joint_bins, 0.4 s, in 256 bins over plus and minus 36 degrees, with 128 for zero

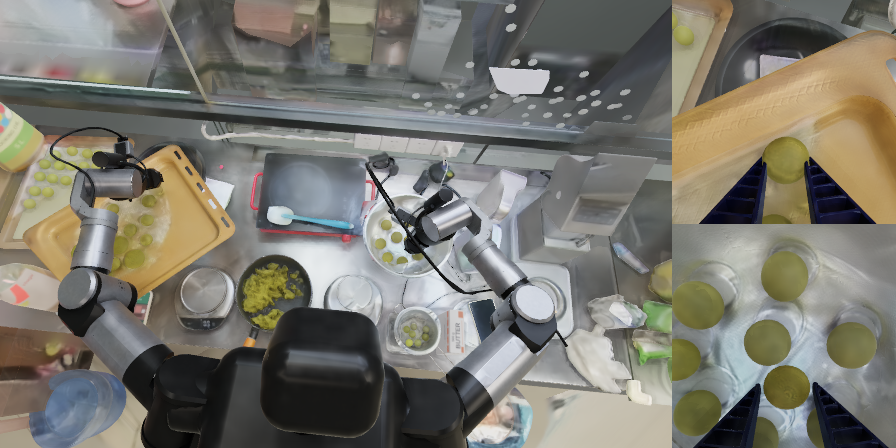R joints -67 -62 64 -81 -87 67 -116, 455 -246 83, 13 21 -97, 86 -50 1, 46. L joints -55 70 -36 -51 72 60 76, 542 548 164, 49 17 -86, 34 -94 0, 32. Camera 73 -32 1195, 35 2 -94, 9 -100 2

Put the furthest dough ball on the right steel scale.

116 115 121 114 118 145 134 115 121 144 131 106 130 149 116 71
